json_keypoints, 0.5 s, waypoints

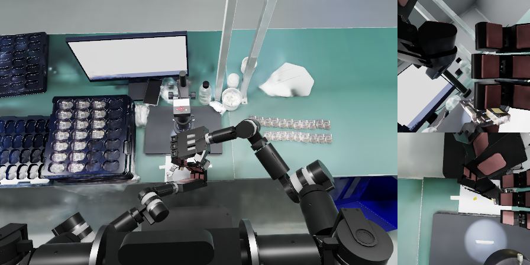R 381 -59 201, -79 29 -54, 61 45 -65, 71, tips -30 89 163, -14 164 189, -20 188 165, -17 207 137. L 432 -14 68, 64 21 -74, -37 93 -6, 0, tips -14 -101 156, -23 -89 112, -30 -107 89, -29 -126 65. Camera 60 -48 1466, 34 -2 -94, -4 -100 1
{"right": {"points": [476.1, -93.9, 266.0, 353.4, -79.3, 231.1, 409.3, -37.8, 171.8], "thumb": [-30.3, 89.2, 163.3], "index": [-14.2, 163.9, 188.6], "middle": [-19.8, 187.8, 165.1], "ring": [-17.4, 207.1, 136.9]}, "left": {"points": [354.7, -38.4, 156.4, 427.9, -4.3, 67.2, 435.4, -22.9, 68.5], "thumb": [-14.3, -100.7, 155.9], "index": [-23.0, -88.9, 112.3], "middle": [-29.8, -106.8, 88.6], "ring": [-28.9, -125.7, 64.6]}}

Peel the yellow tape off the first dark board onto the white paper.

{"right": {"points": [475.6, -65.3, 251.6, 352.9, -50.8, 216.7, 408.5, -9.4, 157.5], "thumb": [-30.2, 89.0, 163.6], "index": [-14.7, 163.4, 188.2], "middle": [-20.0, 187.7, 165.0], "ring": [-18.0, 206.5, 136.5]}, "left": {"points": [354.7, -38.3, 156.4, 428.0, -4.1, 67.2, 435.4, -22.7, 68.5], "thumb": [-14.6, -100.6, 155.8], "index": [-22.7, -88.9, 112.3], "middle": [-29.8, -106.6, 88.4], "ring": [-28.7, -125.7, 64.5]}}
